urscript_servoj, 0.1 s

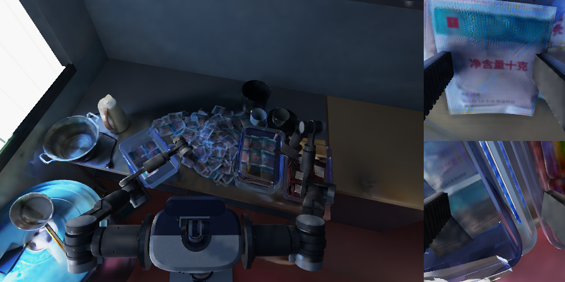R joints -53 62 95 -102 31 142 39, 457 -461 202, -4 1 -100, -60 -80 1, 74. L joints -127 -100 147 -70 -21 87 -26, 568 73 26, 17 -12 -98, -53 -85 1, 63. Camera -128 -27 1410, 51 -3 -86, -1 -100 2
servoj([-0.9245, 1.0780, 1.6649, -1.7732, 0.5383, 2.4801, 0.6835]) # right
rq_move(4) # right
servoj([-2.2104, -1.7369, 2.5637, -1.2283, -0.3706, 1.5231, -0.4476]) # left
rq_move(39) # left

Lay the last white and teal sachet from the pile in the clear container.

servoj([-0.9532, 0.9164, 1.6759, -1.7130, 0.6680, 2.3871, 0.5071]) # right
servoj([-2.2632, -1.7454, 2.5450, -1.2857, -0.4035, 1.6153, -0.4657]) # left
rq_move(55) # left
